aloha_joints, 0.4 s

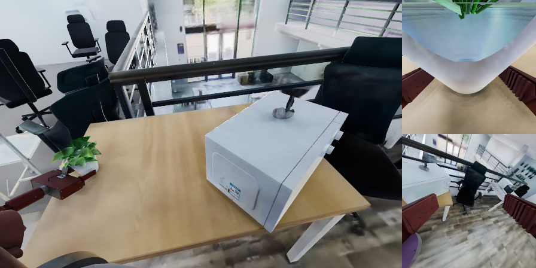R joints 105 15 -1 -115 113 113 17, 223 -477 626, 91 1 -40, 20 -89 41, 92. L joints 134 54 -108 -101 -10 -8 -31, 349 740 24, 92 6 -39, 7 -100 1, 92. Base. Head 23 40. Camera 96 21 646, 70 32 -64, 39 -92 -4
[2.338, 0.936, -1.885, -1.769, -0.183, -0.140, -0.549, 1.00, 1.840, 0.254, -0.024, -2.013, 1.969, 1.978, 0.305, 1.00, 0.000, 0.000, 0.000, 0.398, 0.699]

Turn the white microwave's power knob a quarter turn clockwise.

[2.410, 0.968, -1.918, -1.794, -0.177, -0.189, -0.541, 1.00, 1.840, 0.254, -0.024, -2.013, 1.969, 1.978, 0.305, 1.00, 0.000, 0.000, -0.001, 0.398, 0.696]
